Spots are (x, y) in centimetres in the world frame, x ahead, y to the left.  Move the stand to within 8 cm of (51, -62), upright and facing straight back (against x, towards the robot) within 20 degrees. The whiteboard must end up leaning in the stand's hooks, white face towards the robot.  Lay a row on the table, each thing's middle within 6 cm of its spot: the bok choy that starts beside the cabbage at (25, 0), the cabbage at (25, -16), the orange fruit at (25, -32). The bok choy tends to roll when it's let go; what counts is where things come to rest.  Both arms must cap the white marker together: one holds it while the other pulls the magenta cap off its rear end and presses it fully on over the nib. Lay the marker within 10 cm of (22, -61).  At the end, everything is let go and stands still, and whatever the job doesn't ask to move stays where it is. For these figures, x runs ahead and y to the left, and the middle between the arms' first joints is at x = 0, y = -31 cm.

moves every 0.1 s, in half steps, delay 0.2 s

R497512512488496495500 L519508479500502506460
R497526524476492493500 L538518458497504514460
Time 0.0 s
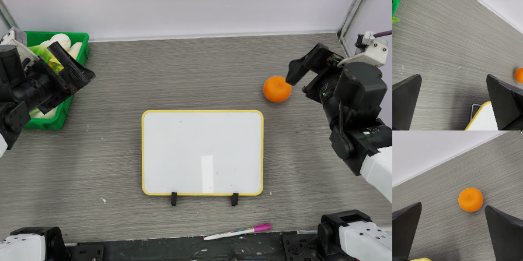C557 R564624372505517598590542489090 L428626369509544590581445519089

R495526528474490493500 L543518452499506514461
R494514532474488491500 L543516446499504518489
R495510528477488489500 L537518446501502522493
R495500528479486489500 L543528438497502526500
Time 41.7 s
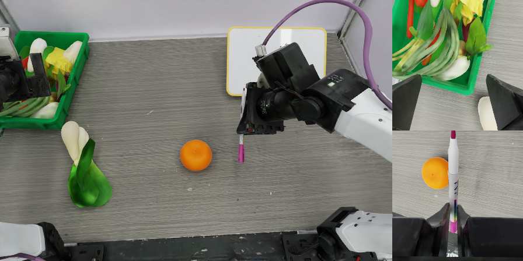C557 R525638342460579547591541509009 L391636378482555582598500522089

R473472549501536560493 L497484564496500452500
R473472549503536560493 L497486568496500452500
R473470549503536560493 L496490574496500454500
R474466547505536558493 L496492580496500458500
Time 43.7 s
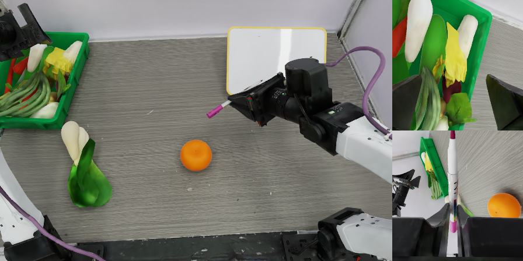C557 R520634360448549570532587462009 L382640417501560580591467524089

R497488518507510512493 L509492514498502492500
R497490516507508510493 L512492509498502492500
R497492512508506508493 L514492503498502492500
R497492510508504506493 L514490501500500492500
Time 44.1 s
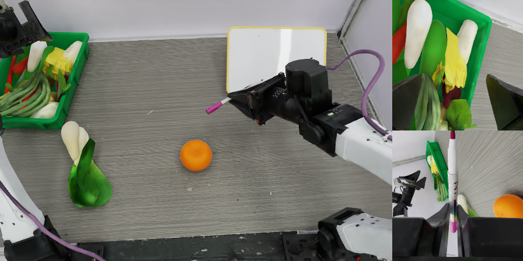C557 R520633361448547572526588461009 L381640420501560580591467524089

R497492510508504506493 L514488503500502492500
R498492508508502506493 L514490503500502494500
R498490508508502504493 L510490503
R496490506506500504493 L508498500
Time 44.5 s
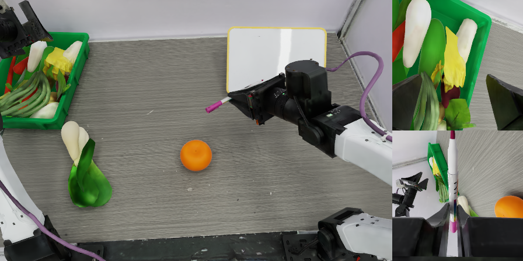C557 R520634361449546573524589461009 L382640420502561579591465524089

R498492504 L504504498
L502504498
L500504498
R500504498 L498504500
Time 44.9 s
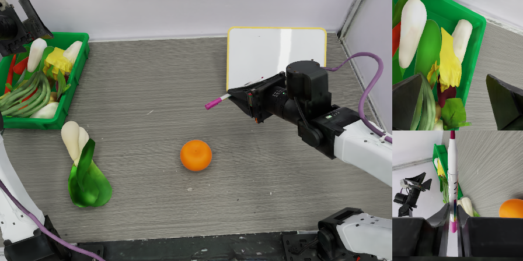C557 R519632363449542575522591464009 L383639421504560580590464523089

R498504496
R500504496
R500502496
R500504498
R500502498
R500502498
R500504498
L495516516505494486479
L490532534509490472479
L487546549514486461484
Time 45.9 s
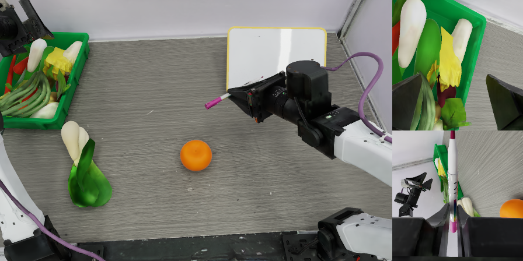C557 R519632363448542575522591464009 L383639421504561579590463523084

L485548557518484455500
L485538553518484463500
L490526548520486471500
L502516536519490483500
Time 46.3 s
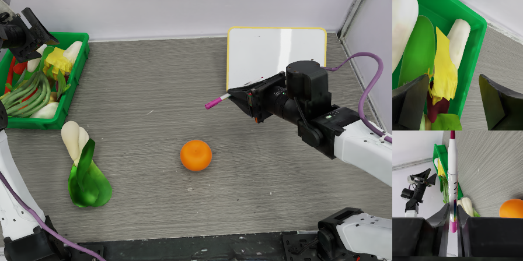C557 R519632363449542575522591464009 L384651427511558581580447528068

L511516527515494489500
L517522519510496495500
L519524517508498496500
L519520513506498498500
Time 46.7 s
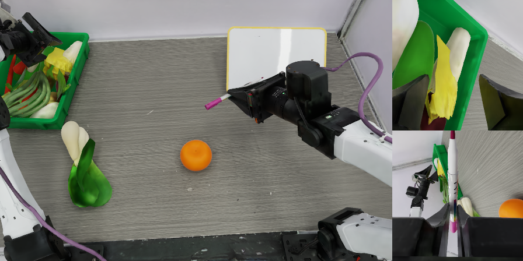C557 R519632362449543574522590464009 L383655430511553584574440529068

L513516511
L506508506
L500506504
L500506504502498500460
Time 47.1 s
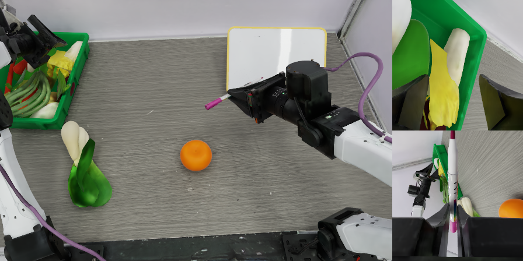C557 R519632362449543574522590463009 L386656432512552585574439527068

L500506502502498502460
L502506502502500500460
L506506500500500500470
L504504500500500500474
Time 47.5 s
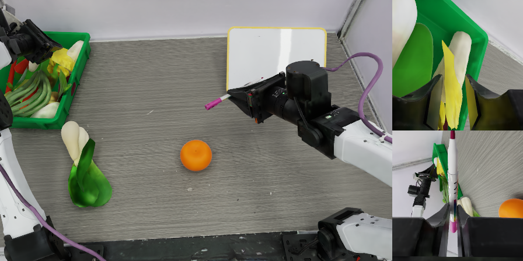C557 R519632362448543574522590463009 L385657432510551586574439527026

L506502500500500498489
L504502498
L504502498
hold
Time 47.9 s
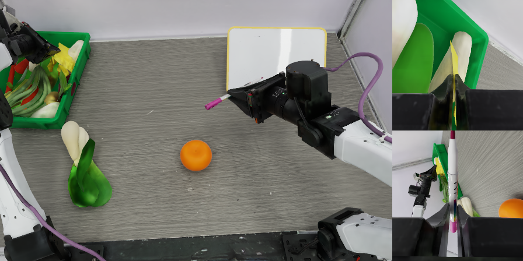C557 R519632362448543574522590463009 L385657432510550586574438528000

L502476496
L500448496
L499416490498504506500
L499384482495504512500
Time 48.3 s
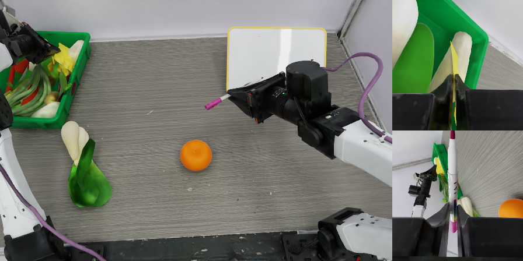C557 R519632362449543574522590463009 L385657432510550586573438527000

L500356470495508528500
L498334460498510542500
L496350464502508538500
L494348460502510544500
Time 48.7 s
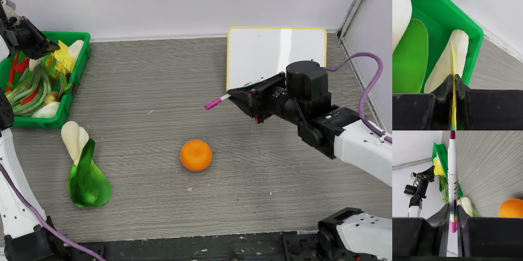C557 R519632362449543574522590464009 L387651431511556582576442529000

L490356453500510548500
L484388459498506540500
L486410465500504530500
L483428473503500520500
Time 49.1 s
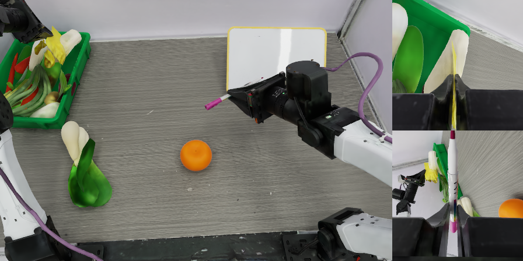C557 R519632362449543574522590464009 L390636428507558581586456525000

L479438481505498514500
L481436485507498512500
L481432489509498510500
L482434493512498509500
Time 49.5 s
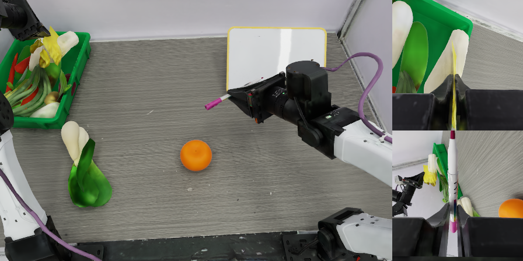C557 R519632362449543574522590464009 L390634425504562578589462525000

L488444495512498507500
L492468498508500504500
L492494500
L492516504
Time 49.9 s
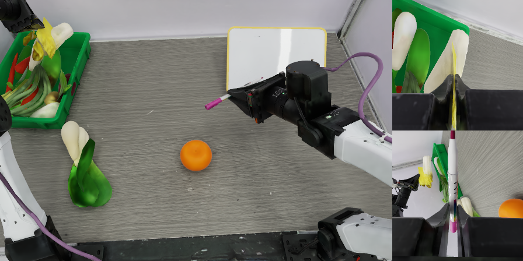C557 R519632362449543574522590464009 L390625424502558581591465523000

L492520504
L492520504
L494520504
L498520506
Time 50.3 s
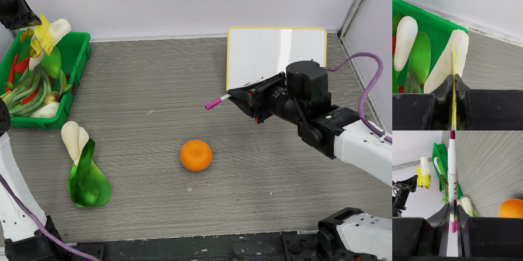C557 R519632362449543574522590464009 L389623423502557582591466522000

L500520506
L502518506
L502514504
L502506504
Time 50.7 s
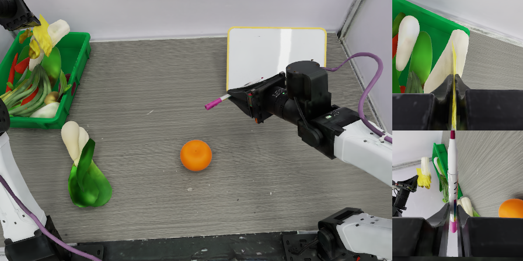C557 R519632362449543574522590463009 L388625424501558581591466523000

hold
L502498502
hold
hold
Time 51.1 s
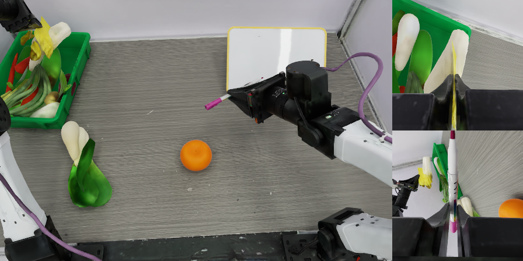C557 R519632362448543574522590464009 L388626424501558581591466523000

hold
hold
hold
L529506483
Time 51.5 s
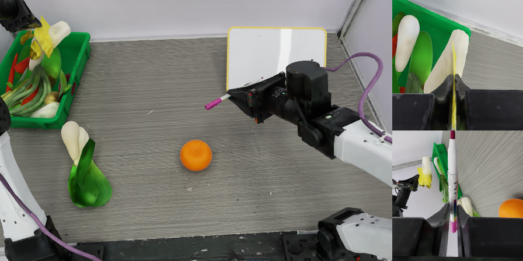C557 R519632362448543574522590463009 L388626424501558581591466523000

L552510467
L558506461498500498500
L570476458
L576448466512500503500
L580454456512498505500
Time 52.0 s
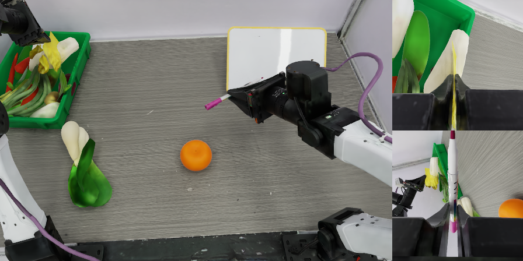C557 R519632362448543574522590463009 L393635419504563577591465524000

L560460467510496503500
L558472467508496502500
L558480463506494502500
L569490451504494502500
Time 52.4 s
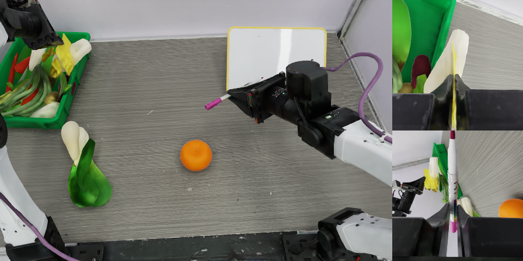C557 R519632362448543574522590463009 L405632413506561579592465520000

L556482461504494500500
L560474465508494500500
L558476465508494500500
L567488449504494500500
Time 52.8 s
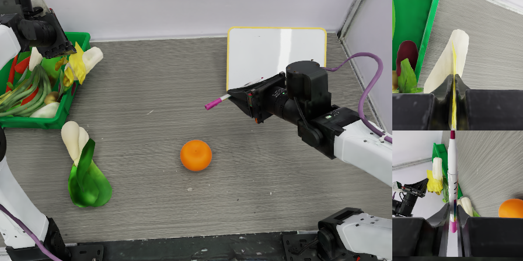C557 R519632362448543574522590463009 L415634407507562578592466520000

L554486461504494500500
L558484461504494500500
L554486461506492500500
L565494449504492502500
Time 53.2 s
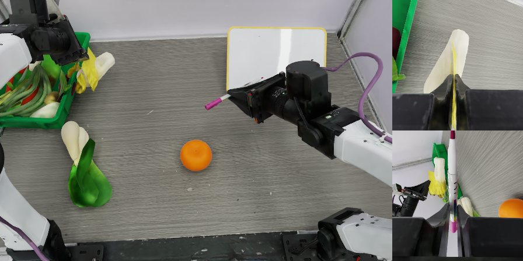C557 R519632362448543574522590463009 L424634401508562578592466518000

L552490459504494500500
L552488459504494500500
L546492456504492500500
L555504443502490502500
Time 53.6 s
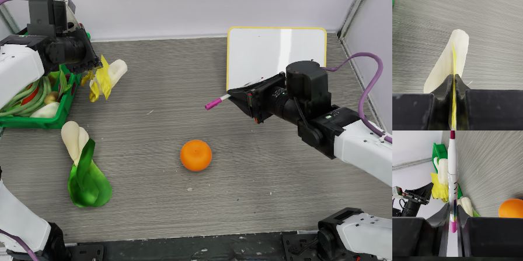C557 R519632362448543574522590463009 L434635395509563578592466517000

L546500454502492500500
L543498452504492500500
L537500450504490500500
L543510434504490500500
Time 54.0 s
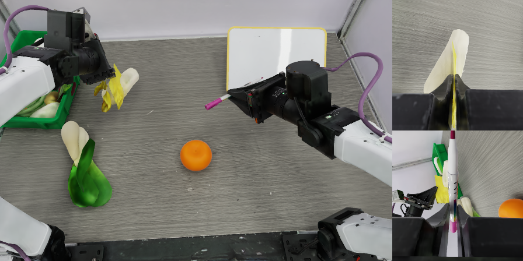C557 R519632362448543574522590463009 L443637388509563577593466516000

L537504448504492500500
L531506448504490500500
L521508445506488500500
L526520429504488502500
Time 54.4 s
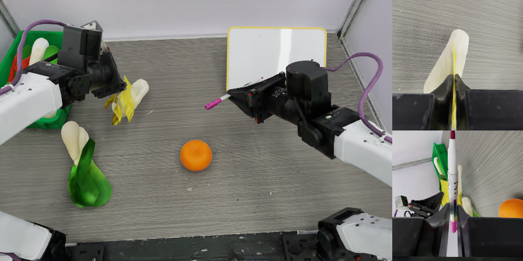C557 R519632362448543574522590463009 L451639379510563577593466516000

L521512443504492500500
L513512445504490500500
L503516442506488500500
L504530424504488502500
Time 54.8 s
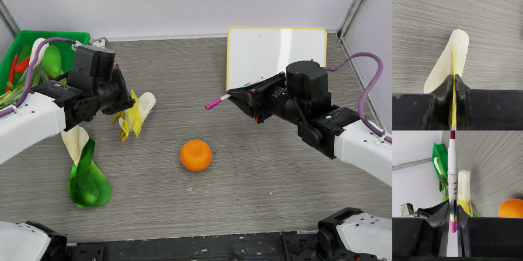C557 R519632362448543574522590463009 L456643370510563577593467515000

L505520440504490502500
L499518444504488500500
L495522442506486500500
L494532428504488502500
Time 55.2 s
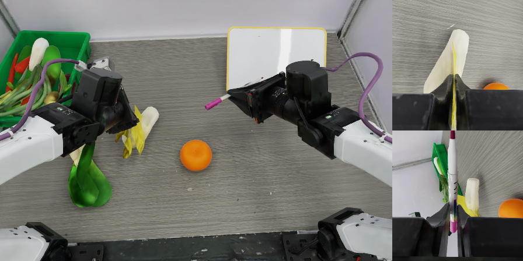C557 R519632362448543574522590463009 L459647360510563577593466515000

L495526440504490502500
L492522458504488502500
L488528467502486502500
L486532467502488504500
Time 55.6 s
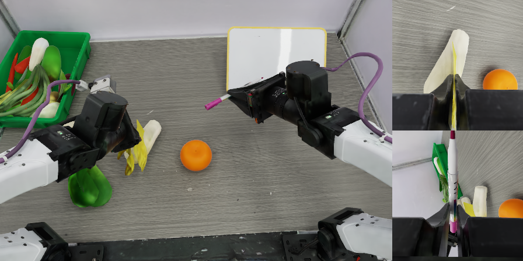C557 R519632362448543574522590463009 L460651350511562578593466515000

L487528471502490504500
L487522477504490504500
L487520485504490504500
L486522491504490504500
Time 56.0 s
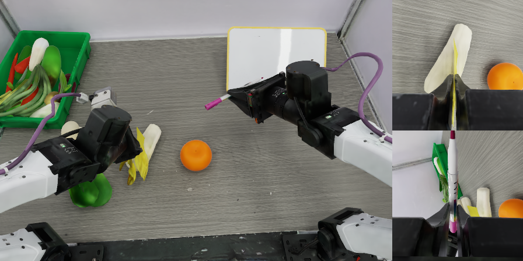C557 R519632362448543574522590463009 L460655346510563577593466516000

L484522495502490504500
L484522497502490504500
L486524497502492504500
L486524497502492506500
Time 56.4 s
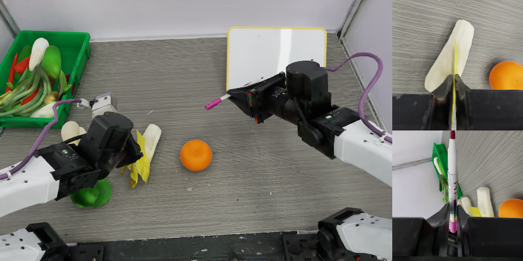C557 R519632362448543574522590463009 L461657345509562578592465517000

L484518497500492506500
L484516495500492506500
L482516493500492508500
L482516493500494508500
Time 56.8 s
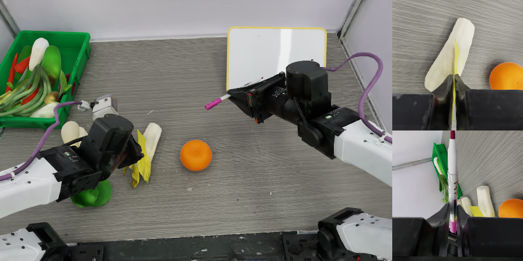C557 R519632362448543574522590463009 L461658345510561579592464517000

L482514493498494508500
L484514493498494508500
L486512493498496506500
L488512491496496506500
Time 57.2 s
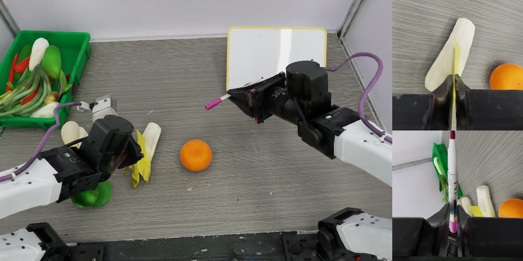C557 R519632362448543574522590463009 L460658345508560579592464518000

L490512491496498506500
L492510492496500504500
L492510492496500504500
L494510492496502504500
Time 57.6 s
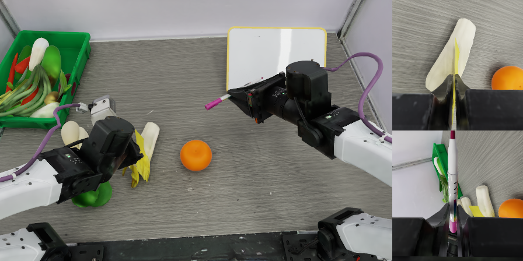C557 R519632362448543574522590463009 L460658345506560580592465519000

L494510492496502504500
L494510494496502504500
L494510494
L494510494
L496508492
L498508492
L498508492
L498508494
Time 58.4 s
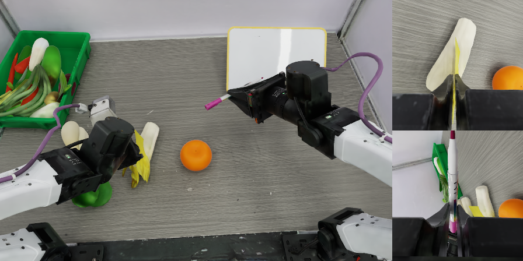C557 R519632362448543574522590463009 L459658345506560580592465519000

L496508496
L498508496
L498506496
L500506496
L500506496
L500506496
L500504498
L498504498
L498504498
L498504498
L498504498
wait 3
L498502498498500502540
L498502500500500500540
L500498502500498500533
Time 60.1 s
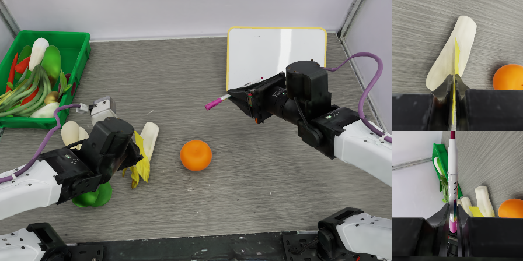C557 R519632362448543574522590463009 L459659345507560579592466519003

L519466521513498489500
L528450535519496483500
L528450535519496483500
L528450535519496483500
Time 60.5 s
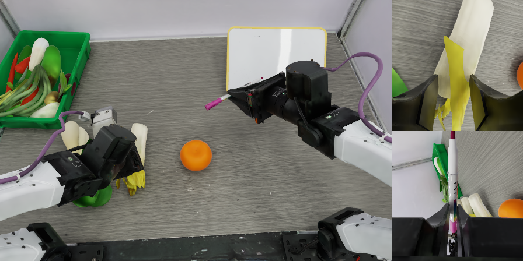C557 R519632362448543574522590463009 L455666340502568573595476520040

L514422533519496483500
L497402524515496487500
L487380513513502489495
L476382501508508494495
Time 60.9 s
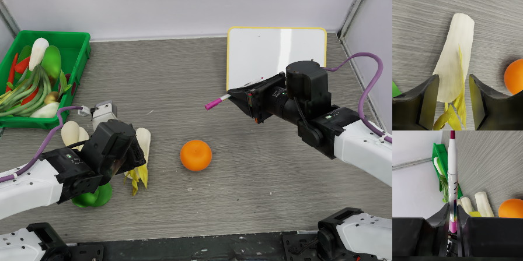C557 R519632362448543574522590463009 L458659343505563577593469519040

L497428490506524498500
L521470483508534500500
L545502484510544499500
L559508491516546495500
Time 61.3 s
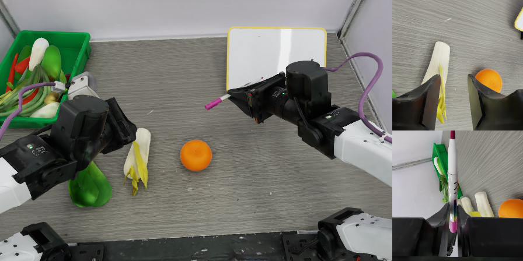C557 R519632362448543574522590463009 L457638346513552584590458512036

L568506495522548491500
L576494498527550487500
L580484500531550484500
L584478500533552482500
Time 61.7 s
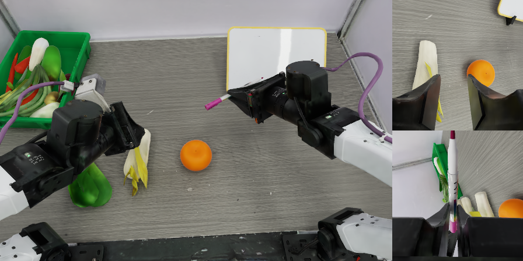C557 R519632362448543574522590463009 L464638345529547584590456494036

L584480498535552482500
L584480498535552482500
L582478496535552482500
L582472496537552480500
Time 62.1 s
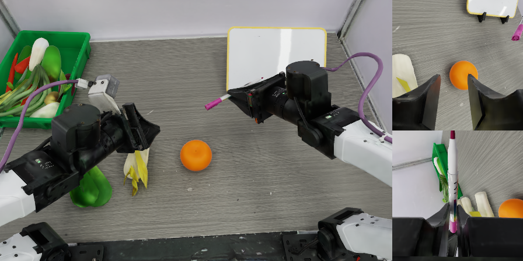C557 R519632362448543574522590463009 L473636345549533581582451470036

L586470498537552478500
L586470502537550478500
L564474501531540484500
L552474505527530485500
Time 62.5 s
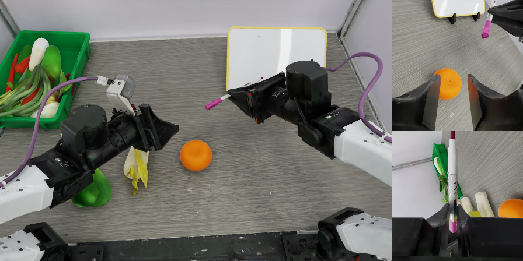C557 R519632362448543574522590463009 L485634346568519571569450448036

L542470508525524487500
L539474514523520489500
L537478516518516491500
L533470516519514489500
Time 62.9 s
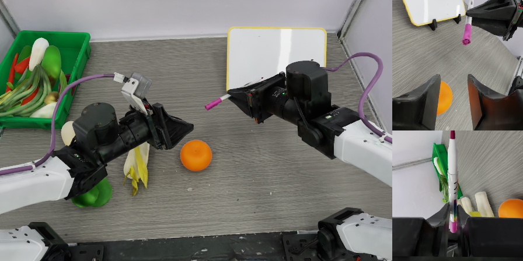C557 R519632362448543574522590463009 L494635347578511562558451435036

L527468513518512491500
L526472509516512491500
L524476509514510493500
L524480507514510493500
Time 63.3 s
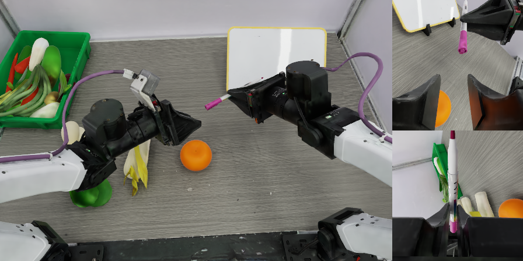C557 R519632362448543574522590463009 L498633350580506559554452431036

L522482507512510495500
L516482503512510497500
L512482499510508497500
L508484496510508497500
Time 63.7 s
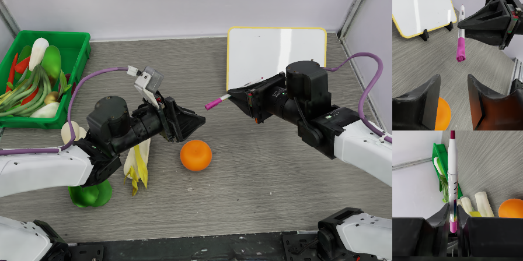C557 R519632362448543574522590463009 L500633351581504558552452429036

L506488496508506496500
L506490496508506498500
L506490496508506498500
L504494498506506498500
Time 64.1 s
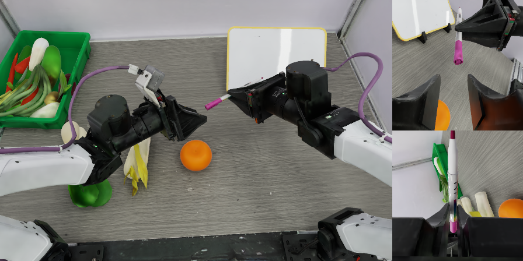C557 R519632362448543574522590463009 L500632351582502557551453428036

L504496498504504498500
hold
hold
hold
